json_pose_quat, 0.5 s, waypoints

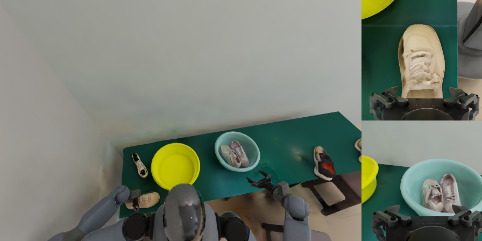R 300 -456 286, 75 31 -59, 38 -93 -1, 103. L 179 336 34, 4 -17 -99, -98 -19 0, 103. Camera -41 -4 1304, 62 2 -78, 1 -100 -3
{"right": {"position": [0.300, -0.456, 0.286], "rotation": [0.092, -0.875, -0.169, -0.445], "gripper": 0.103}, "left": {"position": [0.179, 0.336, 0.034], "rotation": [0.053, 0.769, -0.633, 0.067], "gripper": 0.103}}

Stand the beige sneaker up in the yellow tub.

{"left": {"position": [0.180, 0.334, 0.020], "rotation": [0.053, 0.770, -0.632, 0.067]}}
